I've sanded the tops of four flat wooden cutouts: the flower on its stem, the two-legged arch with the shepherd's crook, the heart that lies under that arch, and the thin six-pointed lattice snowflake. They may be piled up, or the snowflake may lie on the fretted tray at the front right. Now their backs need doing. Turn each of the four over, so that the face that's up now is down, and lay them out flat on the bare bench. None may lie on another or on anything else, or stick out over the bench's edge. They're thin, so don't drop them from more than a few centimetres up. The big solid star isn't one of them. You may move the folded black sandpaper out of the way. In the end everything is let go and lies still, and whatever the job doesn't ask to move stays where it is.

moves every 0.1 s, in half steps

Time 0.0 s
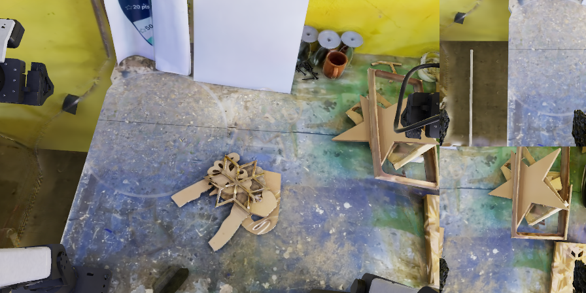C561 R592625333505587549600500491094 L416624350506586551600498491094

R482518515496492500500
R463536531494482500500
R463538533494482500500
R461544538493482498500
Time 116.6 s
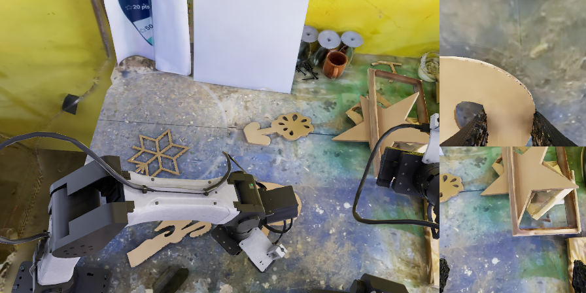C561 R589645323513576564598501479093 L513700302502600500430501428034

R491512488494500507500
R493510492496500506500
R494508496
R497506499
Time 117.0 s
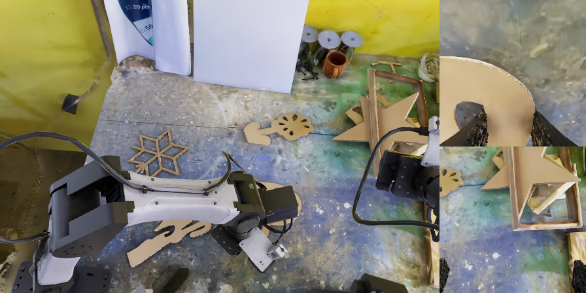C561 R589646321513577562598501479093 L513700302502600500430501428034

R498504501
R498504501
R496504501
hold
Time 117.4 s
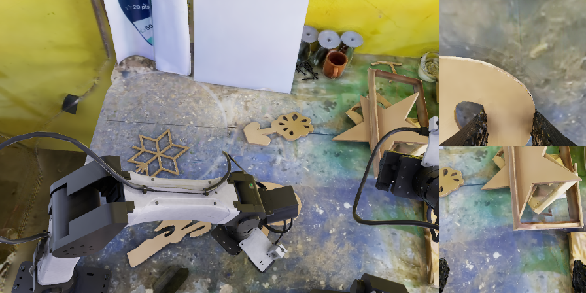C561 R589646321512577562598502479093 L513700302502600500430501428034

hold
hold
L502508499499500503490
L502514499
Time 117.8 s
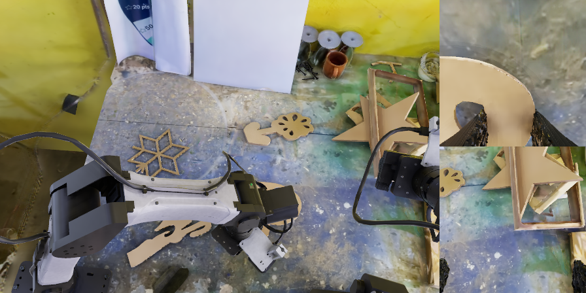C561 R588646321512577562598502479093 L513700302502600500430502428034

L500520500498500505490
L495528498499500509490
L495530498499500509490
L493528498499500509490
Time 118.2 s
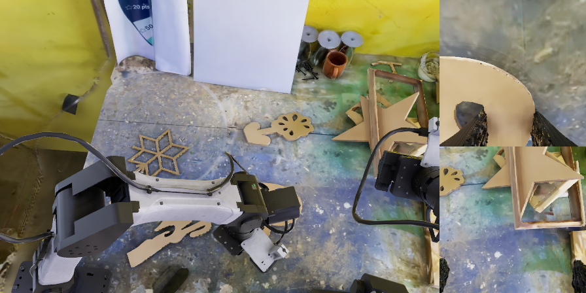C561 R588646321512578562598502478093 L514701302501600500430501428034

L495522498498500507490
L496518500
L495516498498500505517
L493516498498500505517
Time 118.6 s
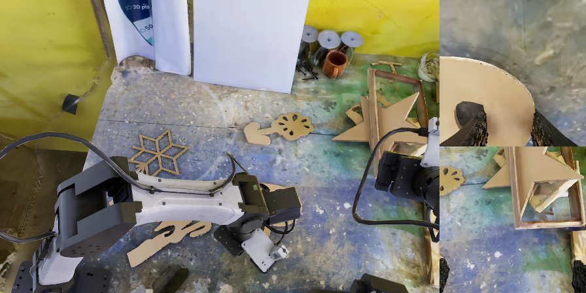C561 R588646321512578562598502478093 L514702302501600500430500428042

L493516498498500505515
L493516498
L494514500
L494510500
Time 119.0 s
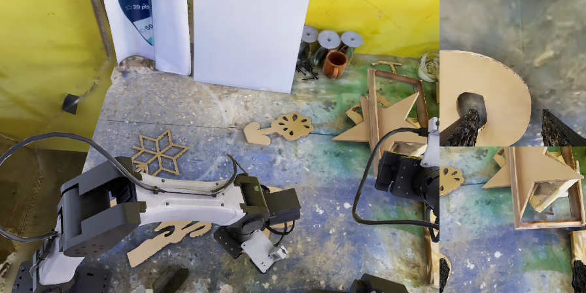C561 R588646321512578562598502478093 L514703301499600500430499428049

L497474503502498493500
L498440505505498485500
L482414539507488478500
L466390568507476474500
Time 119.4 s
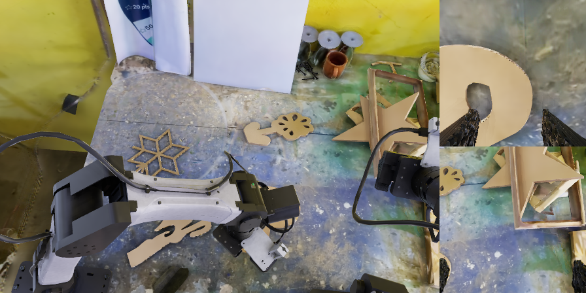C561 R588646321512578562598502478093 L514698304504600501432503427049

L442390596507466474540
L427404606507462478540
L420428583505466485525
L424442560505472490505
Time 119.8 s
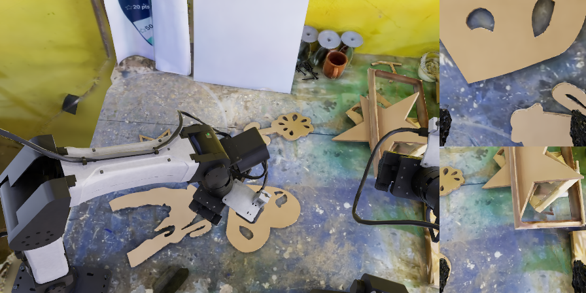C561 R588646321512578562598502478093 L505683322516598508449515415092

L428450546503476490500
L446462527502484493500
L442462528504482492500
L437460530503480490500
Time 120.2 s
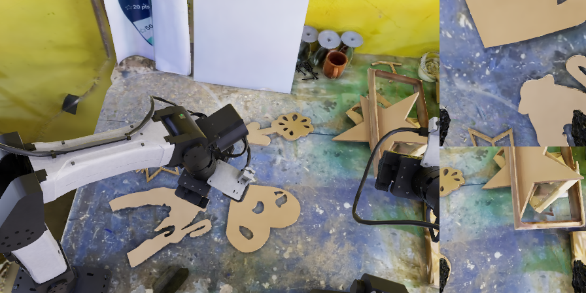C561 R588646321512577562598502478093 L498678329518598511459518411093

L425454539505476490500
L440458529505480490500
L440460522505482490500
L434464518505480490500
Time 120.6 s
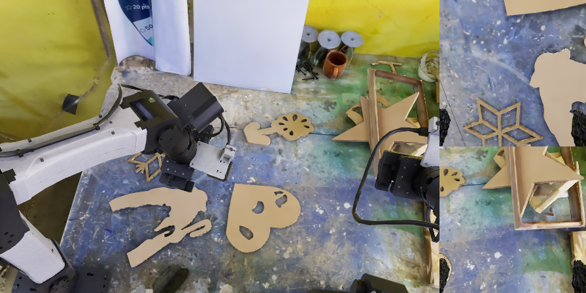C561 R588646321512577562598502478093 L489673336521596517470523407093

L420460526505476490500
L437464519505480490500
L439464514505480490500
L433468510505480490500
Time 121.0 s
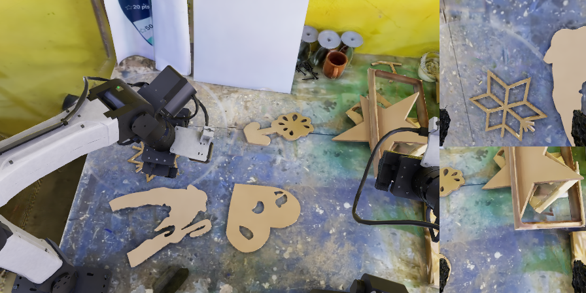C561 R588646321512577562598502478093 L481668341522595522482526405093

L419466513507474489500
L434470507505480490500
L439468502507480489500
L434472501507480489500
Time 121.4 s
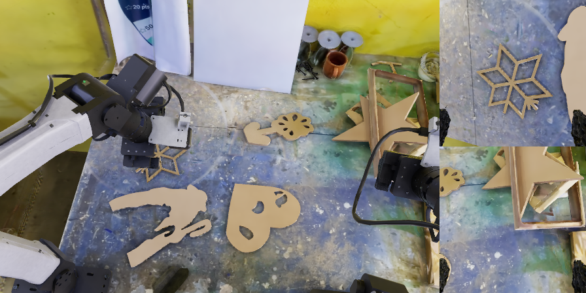C561 R588646321512577562598502478093 L469663345521594528495530405093

L416468504508474488500
L438472500507480489500
L440472495508480488500
L436476490509480490500
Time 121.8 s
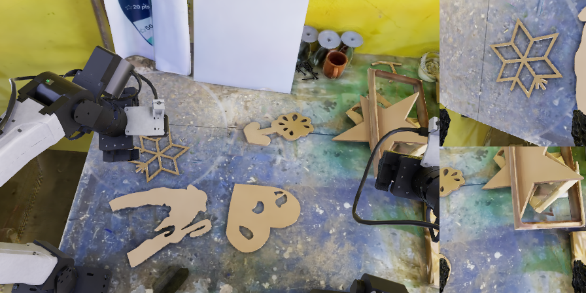C561 R588646321512577562598502478093 L458659348520591535509534406093

L420474491508474488500
L415468489513470489500
L417470484513470489500
L426476479513474489500
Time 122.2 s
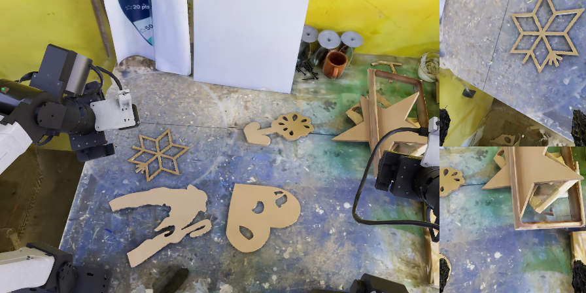C561 R588646321512577562598502478093 L443654348515588544526540412093

L424476475513472489500
L425478470515472490500
L436482471514474491500
L438482466514474491500
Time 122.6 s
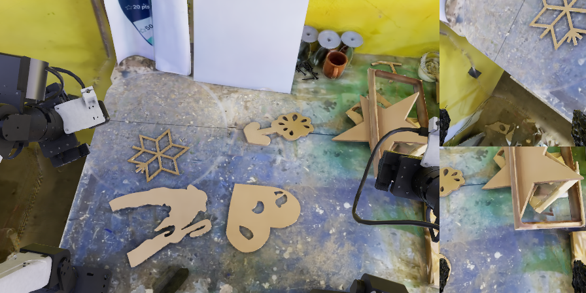C561 R588646321512577562598502478093 L430650346508585553541545421093

L442484466514474491500
L446490465514476491500
L468494471512484491500
L480496475510488492500
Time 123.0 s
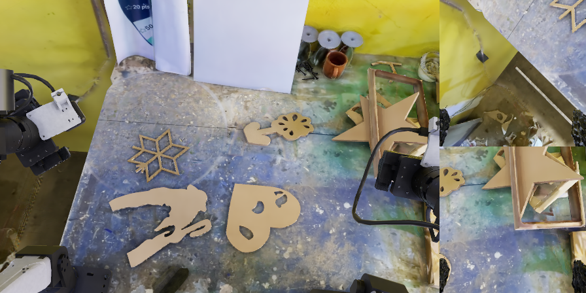C561 R588646321512577562598502478093 L420647342501582558552549430093

L485498478511490494500
L483498478511490494500
L486496480511490494500
L489496483511492494500
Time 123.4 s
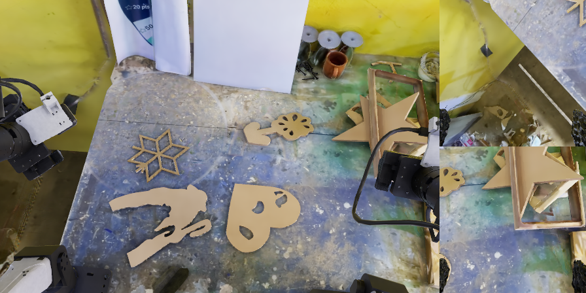C561 R588646321512577562598502478093 L416646339497580560556551435093

L492500484508492493500
L490500485508492493500
L493498486511494494500
L495500487511494494500
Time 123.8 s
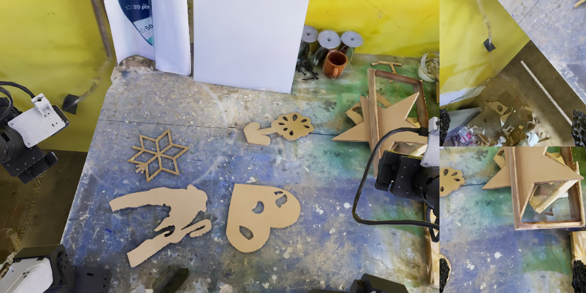C561 R588646321512577562598502478093 L413646337494579561559552438093

L502500489509498495500
L504500494508500493500
L507502495506500493500
L507502497506502493500
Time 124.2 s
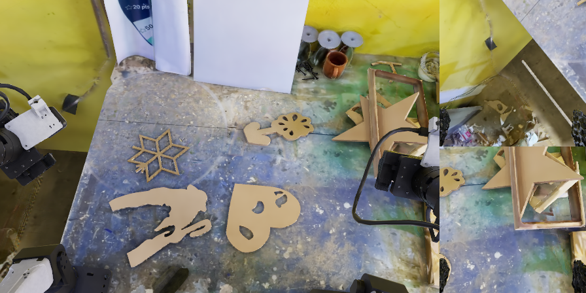C561 R588646321512577562598502478093 L413646337494578562560552440093

L509502497506502493500
L510502498506502493500
L508500499507502495500
L505496502507502497500
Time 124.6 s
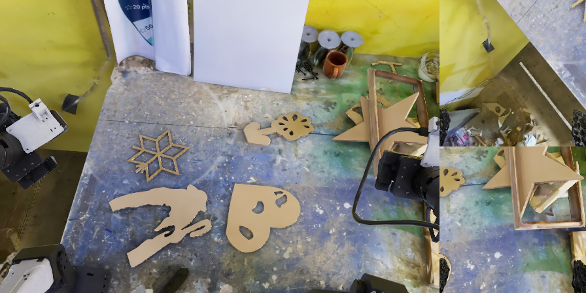C561 R588646321512577562598502478093 L414647335496578562561551439093

L502496506
L499494509
L499494509
L498496505
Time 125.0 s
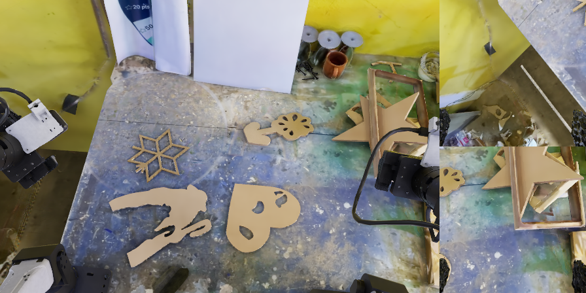C561 R588646321512577562598502478093 L414646336497577564561552440093

hold
hold
hold
hold
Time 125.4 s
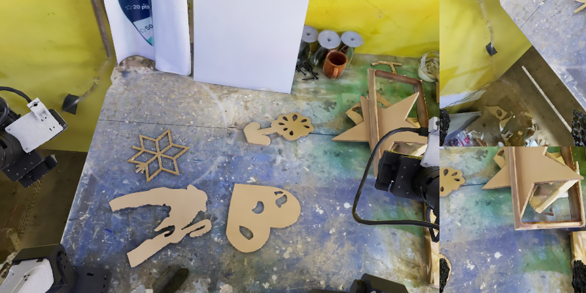C561 R588646321512577562598502478093 L414646336496576564561553441093

hold
hold
hold
hold
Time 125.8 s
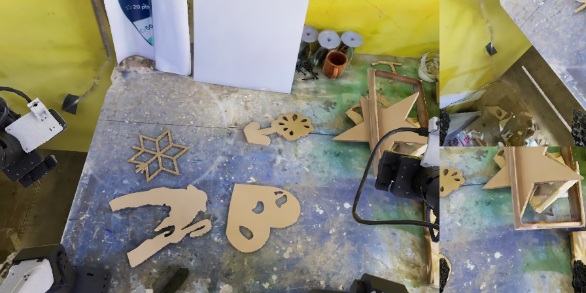C561 R588646321512577562598502478093 L414646336496576564561553441093

hold
hold
hold
hold
